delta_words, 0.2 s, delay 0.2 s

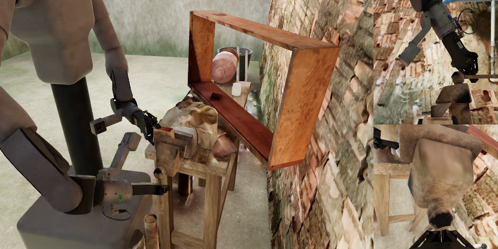R -57 527 563, 66 50 57, 75 -34 -57, 0. L -91 426 685, 57 -3 -82, 2 100 -2, 50. Camera 516, 0 50 87, 100 0 0

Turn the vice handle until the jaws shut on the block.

R left 62 up 25 away 27 tipaway 2 ccw 4 tipleft 1 L down 1 tipaway 0 close 15
